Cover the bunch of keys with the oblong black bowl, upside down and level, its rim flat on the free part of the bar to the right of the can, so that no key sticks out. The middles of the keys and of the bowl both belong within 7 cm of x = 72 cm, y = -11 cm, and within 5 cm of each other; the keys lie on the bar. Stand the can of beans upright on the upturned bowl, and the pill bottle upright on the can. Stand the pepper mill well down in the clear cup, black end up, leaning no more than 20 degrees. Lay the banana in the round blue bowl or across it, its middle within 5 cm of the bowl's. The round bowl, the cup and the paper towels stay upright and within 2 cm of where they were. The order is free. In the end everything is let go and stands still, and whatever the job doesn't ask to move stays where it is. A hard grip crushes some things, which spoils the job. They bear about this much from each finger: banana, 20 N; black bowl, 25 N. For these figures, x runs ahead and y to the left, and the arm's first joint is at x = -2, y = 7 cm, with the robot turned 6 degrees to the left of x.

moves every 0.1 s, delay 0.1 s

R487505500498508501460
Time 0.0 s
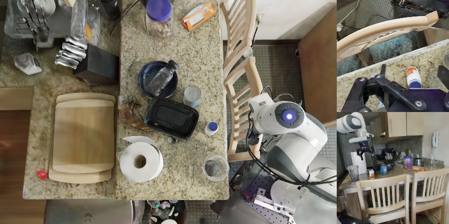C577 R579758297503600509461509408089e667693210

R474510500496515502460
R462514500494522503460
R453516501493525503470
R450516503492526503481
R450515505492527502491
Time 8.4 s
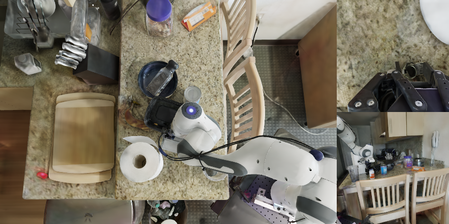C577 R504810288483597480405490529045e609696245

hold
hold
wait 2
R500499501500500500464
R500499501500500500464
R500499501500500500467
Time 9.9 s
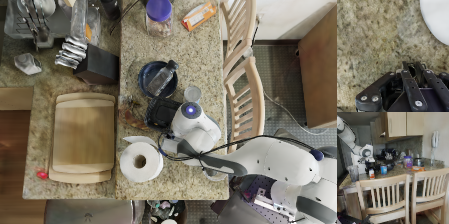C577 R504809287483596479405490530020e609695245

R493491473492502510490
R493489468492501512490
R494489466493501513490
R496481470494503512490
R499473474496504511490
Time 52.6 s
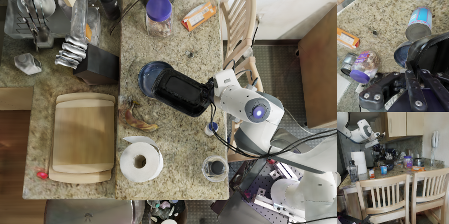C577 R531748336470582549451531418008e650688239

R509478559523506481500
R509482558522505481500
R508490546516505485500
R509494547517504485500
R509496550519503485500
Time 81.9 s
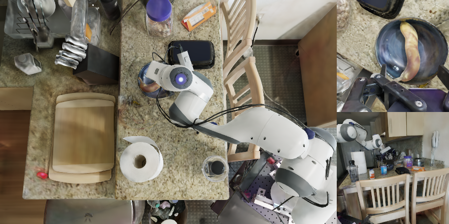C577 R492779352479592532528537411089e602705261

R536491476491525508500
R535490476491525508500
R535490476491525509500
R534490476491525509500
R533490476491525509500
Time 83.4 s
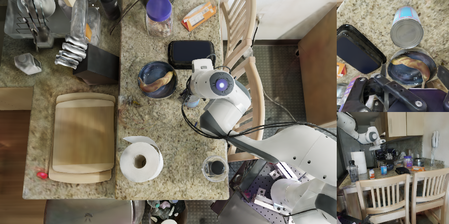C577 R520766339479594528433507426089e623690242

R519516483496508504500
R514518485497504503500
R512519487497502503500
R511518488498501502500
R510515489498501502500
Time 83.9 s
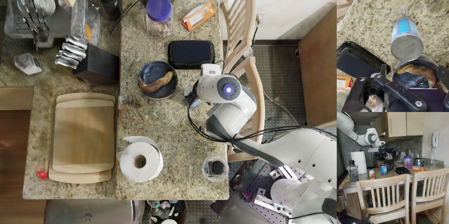C577 R525771336479594527426503432089e626689240

R509512489
R509510489
R509510489
R508509489498501502500
R507507489
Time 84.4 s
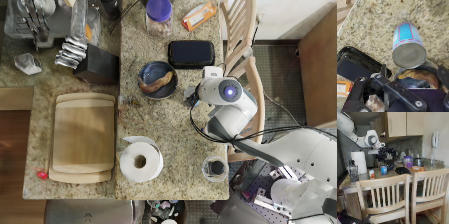C577 R527775336479594527426503433089e626689239

R506504490
R505502490
R504501490
R504501490
R504501490
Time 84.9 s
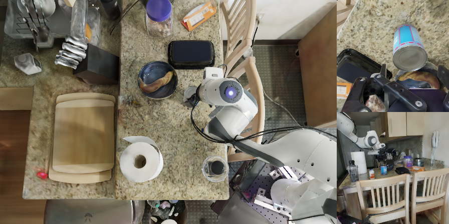C577 R527777335479594527425502434089e627689239

R503501492
R503501494
R501500497
hold
hold
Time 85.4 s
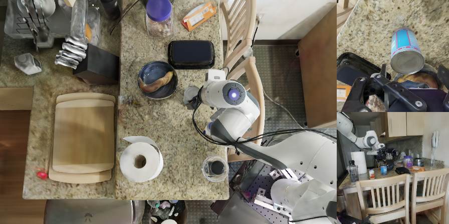C577 R528777333478594526424500435089e628688238

hold
R499501502
hold
hold
hold
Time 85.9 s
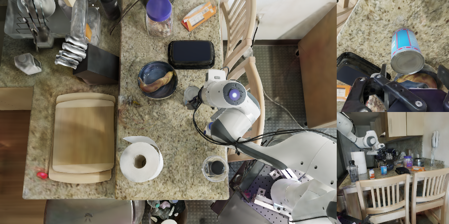C577 R528777333478594526425500434089e628689238

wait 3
R496515505
R493529508
R492539511
R491543511
R491541511
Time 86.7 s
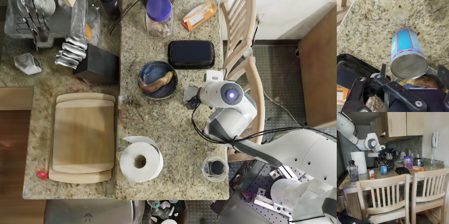C577 R527784335478594526425500434089e626689240

R492529508
R494519506
R496508504
R498501502
R498497502501500500471
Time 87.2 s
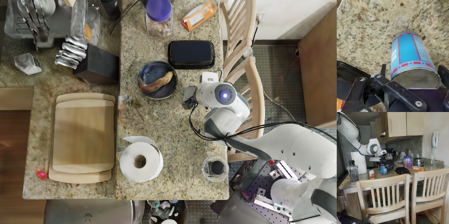C577 R525794337478594525425500434089e621691245

R499497502501500500471
R499497501500500500474
R500497501500500500485
R500497501500500500486
R500497501500500500486
R500478510500501500490
R500459520500502500490
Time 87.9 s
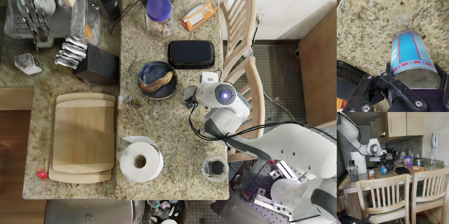C577 R525794337477594526425500434074e621691245

R499446533500503500490
R498439542500504500490
R498447546500504500490
R497459548500504500490
R496472547499504500490
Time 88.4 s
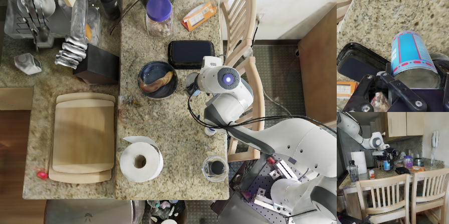C577 R526778349479594527422501437074e621692247

R495481549499504500490
R494485551499504500490
R494485554499504500490
R494487541
R494488542
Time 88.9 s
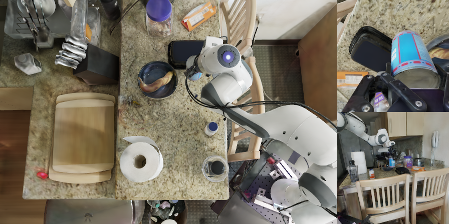C577 R527772365480594528419501441074e616696254

R494489544499502500490
R495488550
R496490540
R496494543499502500490
R496498545
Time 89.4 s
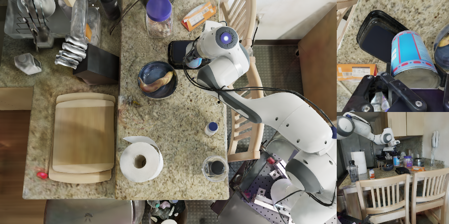C577 R526770379481594529418501443074e610702263

R496499549
R496499541
R497505536
R496509529
R497511524
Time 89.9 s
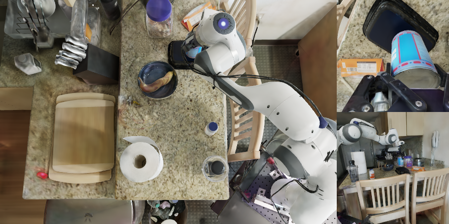C577 R526773391482594529418502443074e606710272

R498506517
R499505511
R499504507
R500503504
R500503504
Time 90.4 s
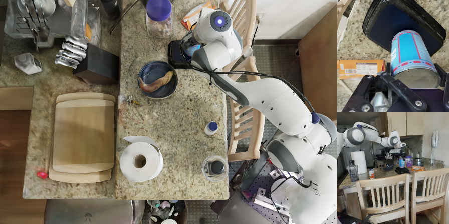C577 R526779395483595528418502443074e604714276

R500504503
R500504503501501503490
R500505502501501503490
R500504501501501503490
hold
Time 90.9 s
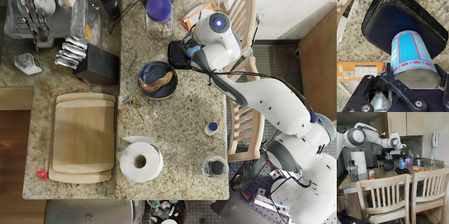C577 R526781395483595528418502443074e603715277

hold
R500497500
R500496501
R500496500
R502497499
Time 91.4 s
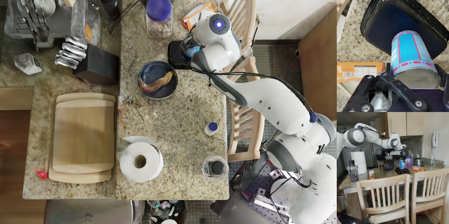C577 R525783396482594529418502443074e603715277

R503497498
R503497498
R502498497
R501498498
hold
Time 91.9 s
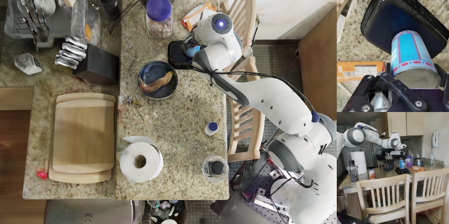C577 R526782396481594529417501444074e604714277

hold
hold
hold
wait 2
R499500501500500500515
R499500501500500500515
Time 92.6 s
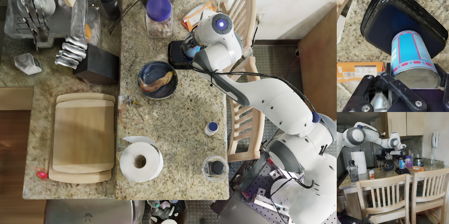C577 R526782395481594529417501444074e605714276

R499500501500500500515
R500502500499500499507
R500506500
R500508500
R502486496499499499500
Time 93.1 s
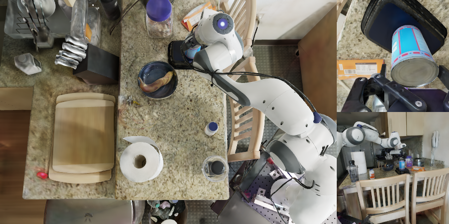C577 R526780396481594529417500444089e605713276

R504464493
R508451483500498500483
R512445473501497501483
R516460461501496501485
R519478451501496501500
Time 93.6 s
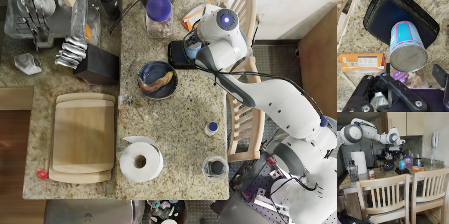C577 R526767393479593530418500443073e607709273

R521494449500495500500
R521503447502495500500
R521507446503495500500
R522508443504494501500
R519506455504495500500
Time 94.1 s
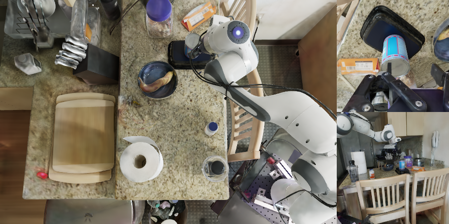C577 R530763378476592529419498441071e615698260

R521505455504495500500
R521504454504495500500
R522505450505494501500
R518503460505495500500
R519503458505494501500
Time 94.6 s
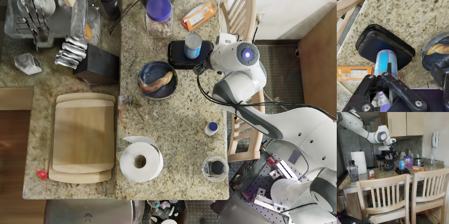C577 R534766362473592530421497439071e623692248

R519503457505494501500
R520504452505494501500
R516502462505495501500
R517502460505495501500
R518501458505495501500
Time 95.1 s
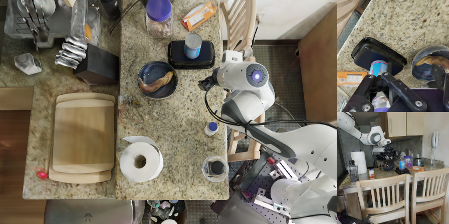C577 R538767349471591531423497436071e631688238

R519503453506495502500
R515501463505495501500
R516501460505495501500
R517500459505496502500
R518501454506496502500
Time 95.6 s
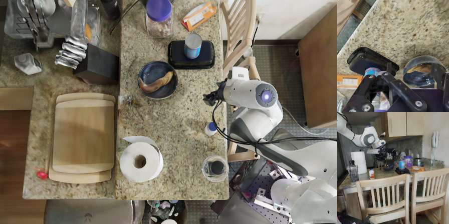C577 R542769335468589532426498433071e640687227

R515500464505496502500
R515502461505497502500
R515503460505497502500
R515505455505497502500
R514509452505497503500
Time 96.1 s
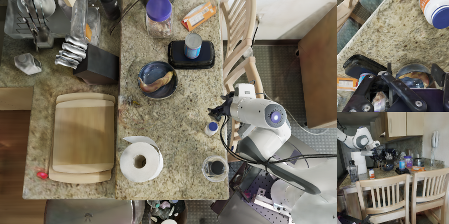C577 R546771321466588533429498430071e649688217

R513512452505497503500
R513514455505498503500e530514466
R510510467505498502500e522511473
R508509474504499502500
R506508480503500502500
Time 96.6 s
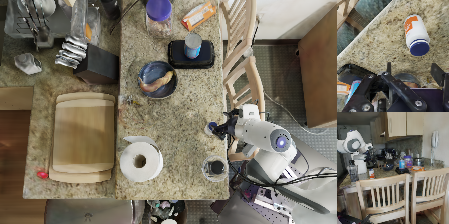C577 R549777305464587534431500428071e658691208

R505508483502500502500
R503508485502500502500
R502506487502500503500
R501504489502500503500
R500502489502500503500
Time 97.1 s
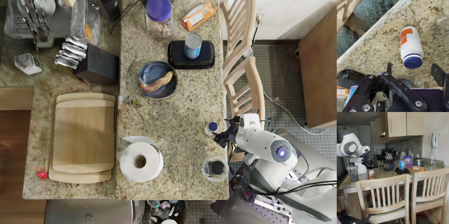C577 R551781300464586535431501428071e660693204

R499501490502499503500
R499501489502499503500
R499501490
R498499491
R497497493
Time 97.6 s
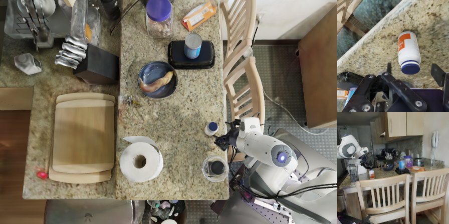C577 R552784297464586536431501428071e661693203

R497496495
R497495496
R496496496
R496495496
R497496496
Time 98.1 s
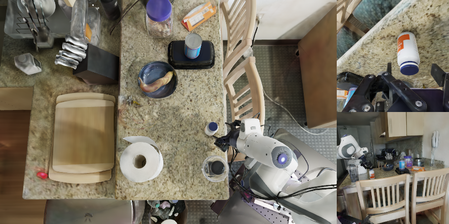C577 R552784297463585536431501428071e662694202

R499497497
R500499498
hold
hold
hold
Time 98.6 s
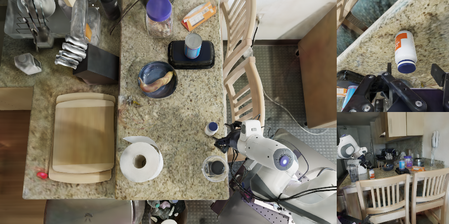C577 R551783295461584537431500427071e663694202

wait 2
R495513506
R490527512
R488535515
R485540517
R484540519
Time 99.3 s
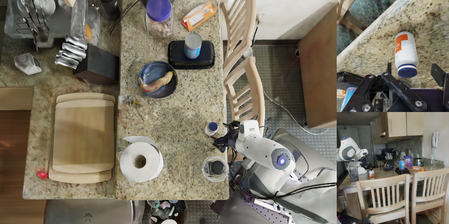C577 R550788297460584537432500427071e659692205

R486531518
R489522515
R491511513
R493504511
R494500509500500498464
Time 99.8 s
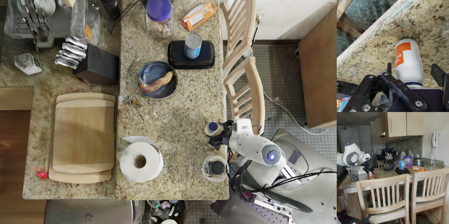C577 R547797300460584536431499427071e649689214

R495499508500500498464
R496499508500500498467
R497500508500500498478
R498501507500500498486
R498501505500500498486
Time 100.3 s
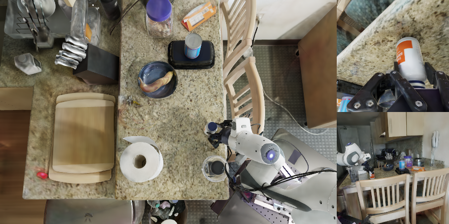C577 R546797301460584537431499427050e648688215

R498478509500501498486
R498454513
R497433519500503500490
R497420522501503501490
R499421527501503501490
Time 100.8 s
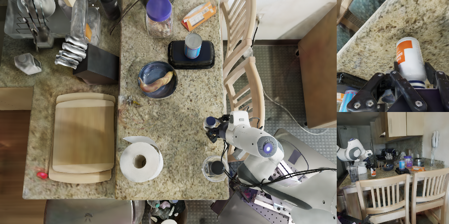C577 R543787306463586536430500429050e648688214

R499427531501503501490
R496438539500503500490
R493446546500503500490
R490459549500502500490
R487470550500502499490
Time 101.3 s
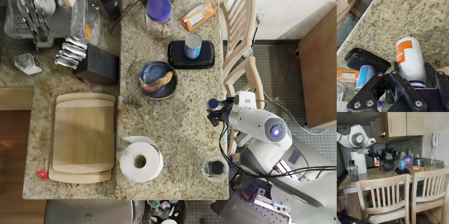C577 R542762319465585540425500434050e649689212

R486479549499501499490
R488487535
R488488535500500499490
R489487537500500499490
R488484542500501499490
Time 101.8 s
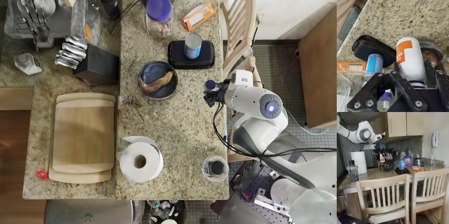C577 R539755334467585541422500437050e642687222

R490486536
R489486539500501500490
R488486540
R487484544501501500490
R489486537
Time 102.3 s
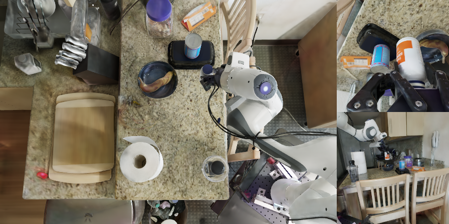C577 R536751348468585542420499440050e635687231

R488487539500500499490
R487488541500501499490
R486487545
R488489537
R487492539501500499490
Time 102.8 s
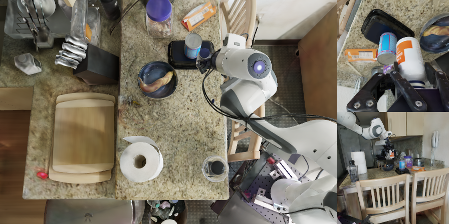C577 R533747363470585543418500443050e628689242

R486494541
R485494546
R487495538
R486497540
R485499542
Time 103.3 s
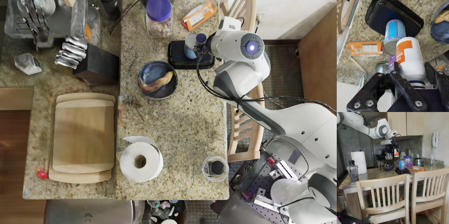C577 R531746377471585544416500446050e621694253

R483499545
R484499538500497500490
R484505533500497501490
R484509527500496501490
R485510522500496501490
